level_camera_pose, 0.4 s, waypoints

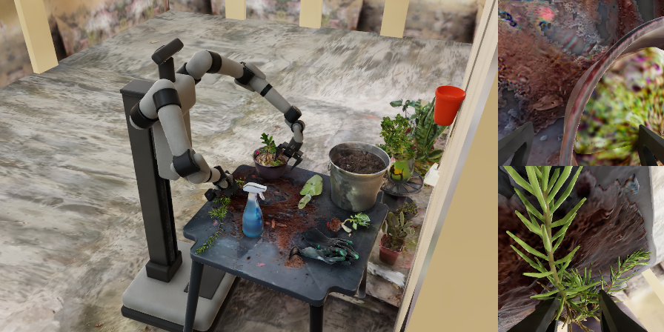R -70 1257 1658, 26 77 58, -51 -40 76, 31. L 159 1218 1791, -46 87 -18, -84 -36 40, 81. Camera 1299, 0 56 83, 100 0 0
R482814665526577558449460576031 L540805698454587482416464540081

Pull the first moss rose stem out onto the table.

R481802660525577559448459575032 L538807698455588484416463539080
